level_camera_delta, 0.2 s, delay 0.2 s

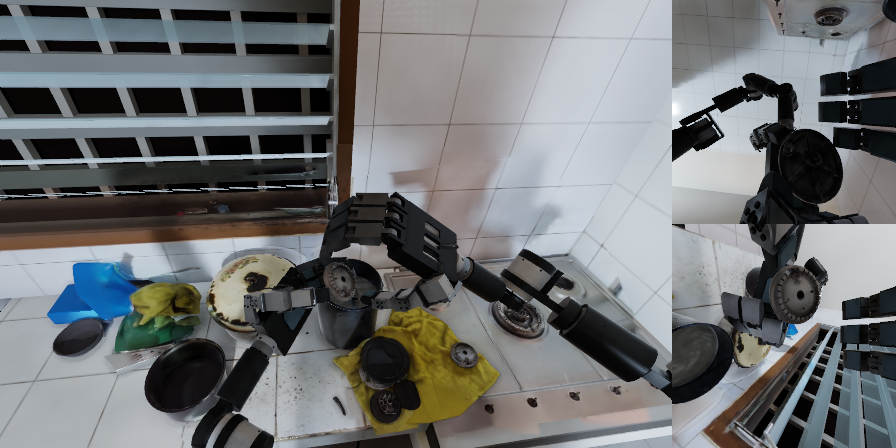R 43 425 402, -59 77 24, 52 59 -61, 89, tips -112 -50 140, -141 -151 138, -115 -171 137, -91 -190 129. L 5 462 402, 83 -41 -38, 56 50 66, 59, tips -108 56 138, -131 139 134, -93 143 136, -69 161 129. Base. Camera 823, 1 61 79, 100 -1 0

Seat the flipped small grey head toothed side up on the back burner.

R497500498501499500514t500503501i491490497m491490498r492490498 L500500500500500500499t500500500i500500500m499501500r500500500 B500500500
